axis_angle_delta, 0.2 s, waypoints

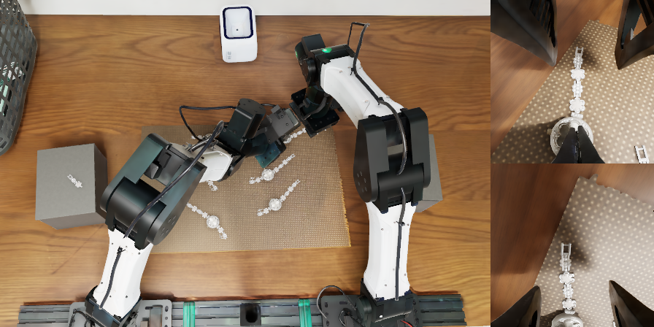R 417 -155 32, -3 -1 -100, -90 -44 3, 43. L 391 -96 23, 37 -71 -60, -88 -48 2, 1. Camera -8 32 903, 36 -4 -93, -3 -100 3

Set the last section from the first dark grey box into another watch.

right position: 0.6 -0.1 0.6; rotation: 0.34 -0.94 0.00 1.0; gripper: 4.4
left position: 0.7 -0.7 2.0; rotation: -0.57 -0.82 0.06 1.9; gripper: 0.1
